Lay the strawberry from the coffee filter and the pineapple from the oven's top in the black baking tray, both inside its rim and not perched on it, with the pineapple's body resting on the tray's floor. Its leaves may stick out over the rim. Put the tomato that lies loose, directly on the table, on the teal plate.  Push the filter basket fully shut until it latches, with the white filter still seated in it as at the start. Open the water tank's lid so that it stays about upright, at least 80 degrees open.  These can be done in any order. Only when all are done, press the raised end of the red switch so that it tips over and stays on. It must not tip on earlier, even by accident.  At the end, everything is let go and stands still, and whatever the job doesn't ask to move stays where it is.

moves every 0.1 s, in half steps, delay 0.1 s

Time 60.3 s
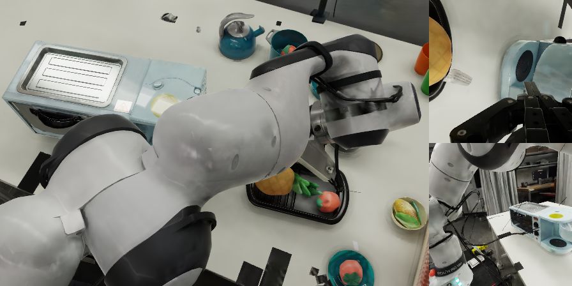C562 R517680350424563515437423508000e476592281

R400492518492508499500
R397494514492508496500
R394494511492508496500
R391496508493508498500
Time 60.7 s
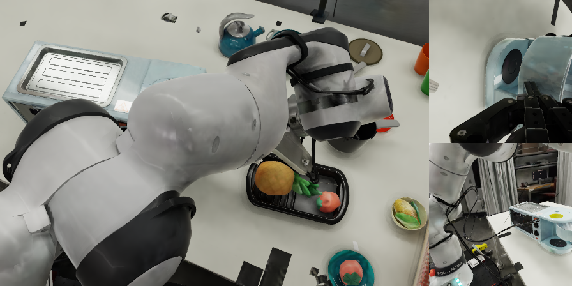C562 R504680354424563515438422508000e470584281

R400496503493508498500
R412498501493508498500
R430498501495508497500
R443498504495508497500
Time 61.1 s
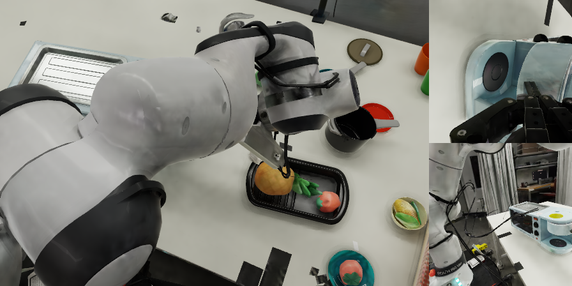C562 R491679356423563515438422509001e464578280

R453498506495508497500
R458498509495508497500
R470498507495508497500
R471498509493506498500
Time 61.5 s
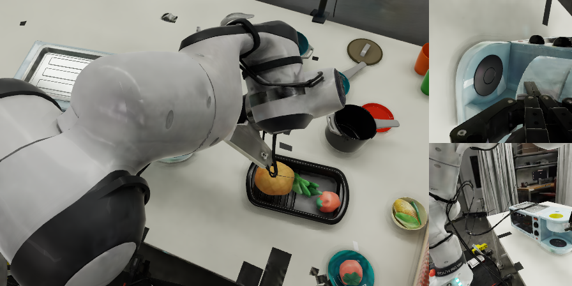C562 R488680357424564515437423509000e461575280

R471498509494506500500
R471498509494506500500
R493496504494504500500
R515496496494504500500
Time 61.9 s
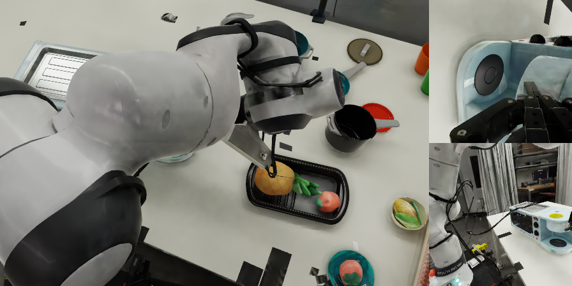C562 R488680357425564516437423510000e461575279

R541492505
R567488511
R582484541
R588486564494502502500
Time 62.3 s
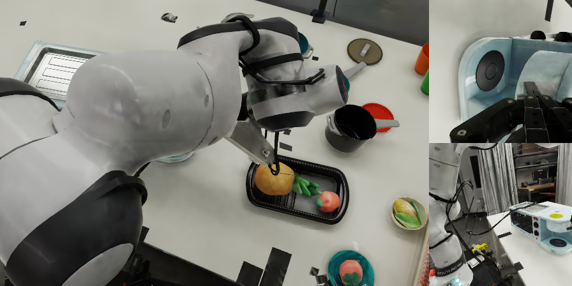C562 R492677359426565517436424511000e462577280

R571494578493500504500
R553500588494500505500
R531506581494498505500
R517508572495498504500
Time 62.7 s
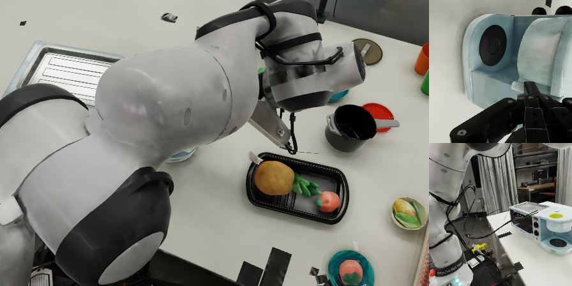C562 R498675371426565517436424511000e467584285

R503506553494500502500
R496504535494500502500
R499502517494500502500
R507502505
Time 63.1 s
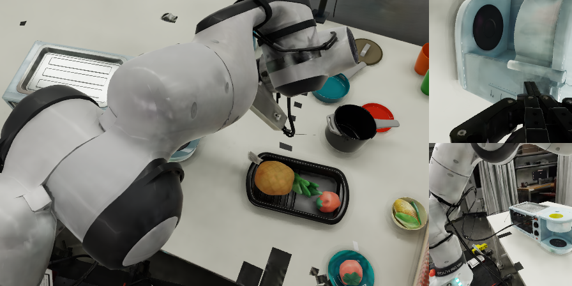C562 R495675378425564516437423511000e468588288

R513504500
R513504497
R513506497
R512506495
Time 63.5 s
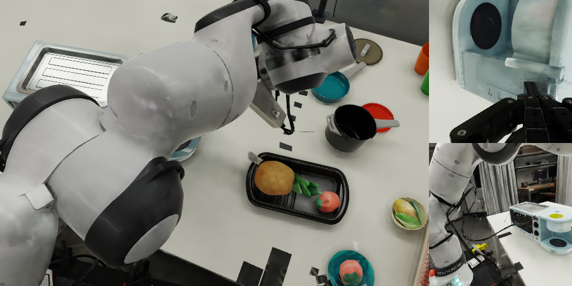C562 R496675379425564516437423512000e468589289

R510504494
R508502494
R505500493
R502498496
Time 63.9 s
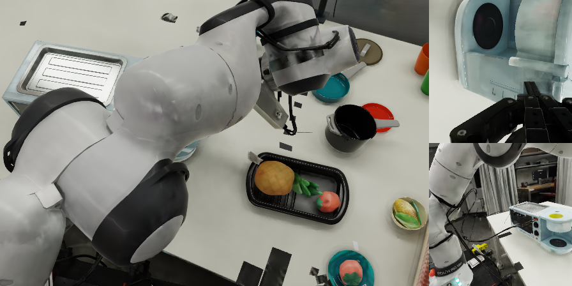C562 R497676378424563516438423513000e469591289

hold
hold
R497500497
R497500497
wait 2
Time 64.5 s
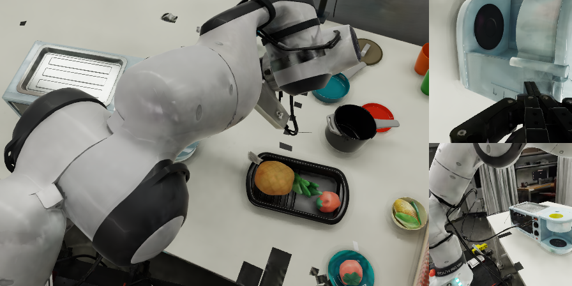C562 R498676378425564516438423513000e469591289

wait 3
R483498501
R470496502
R467492501
R467488501
R477480501
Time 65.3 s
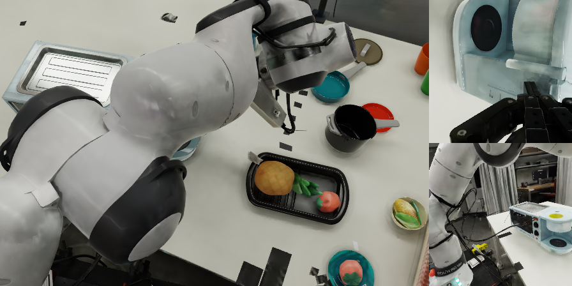C562 R496675378425564514437423512000e468590289

R476472502
R477468504
R474464503
R473466505
